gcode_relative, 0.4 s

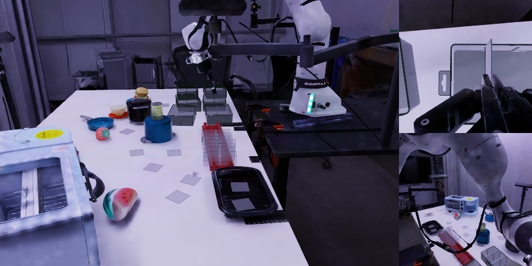R 349 -348 78, -38 4 -93, 8 100 1, 7. Camera 500 1313 534, -4 -92 -38, -100 5 0

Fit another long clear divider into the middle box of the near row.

G91 G1 X-0.2 Y1.6 Z-2.2 A0.0 B0.0 C0.0 S0.1
